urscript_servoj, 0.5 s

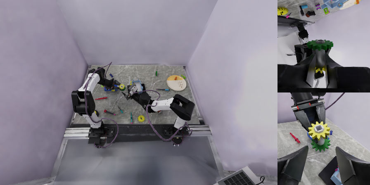R joints 59 98 45 60 9 -16, 281 102 217, 63 77 11, 73 -63 25, 67. L joints -3 98 81 -70 54 -69, 299 136 222, 0 -81 -59, 90 -25 35, 20. Camera -196 22 937, 53 -3 -85, -2 -100 2
servoj([1.0320, 1.7177, 0.7805, 1.0430, 0.1494, -0.2735]) # right
rq_move(56) # right
servoj([-0.0468, 1.7126, 1.4200, -1.2152, 0.9400, -1.2007]) # left
rq_move(197) # left

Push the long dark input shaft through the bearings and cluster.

servoj([1.0022, 1.3947, 0.7516, 0.4608, 0.1894, -0.4711]) # right
rq_move(166) # right
servoj([-0.0945, 1.8017, 1.5909, -1.3021, 0.8721, -0.7826]) # left
rq_move(255) # left
